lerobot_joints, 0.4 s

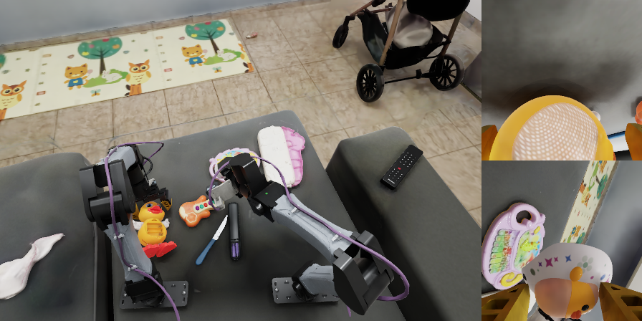R joints 38 75 52 -12 6 -98, 322 1 203, 69 42 -58, 38 48 79, 48. L joints 13 121 80 -77 7 1, 264 269 34, -43 -23 -88, 27 -95 12, 92. Camera -109 -17 935, 54 -3 -84, -3 -100 1
{"right_j1.pos": 37.9, "right_j2.pos": 75.3, "right_j3.pos": 51.7, "right_j4.pos": -12.2, "right_j5.pos": 5.5, "right_j6.pos": -98.1, "right_grip.pos": 52, "left_j1.pos": 12.9, "left_j2.pos": 120.5, "left_j3.pos": 79.7, "left_j4.pos": -77.3, "left_j5.pos": 7.4, "left_j6.pos": 0.8, "left_grip.pos": 99}

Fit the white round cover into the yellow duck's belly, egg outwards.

{"right_j1.pos": 37.9, "right_j2.pos": 75.3, "right_j3.pos": 51.7, "right_j4.pos": -12.2, "right_j5.pos": 5.5, "right_j6.pos": -98.1, "right_grip.pos": 48, "left_j1.pos": 12.8, "left_j2.pos": 122.9, "left_j3.pos": 81.7, "left_j4.pos": -82.7, "left_j5.pos": 7.0, "left_j6.pos": 2.4, "left_grip.pos": 100}
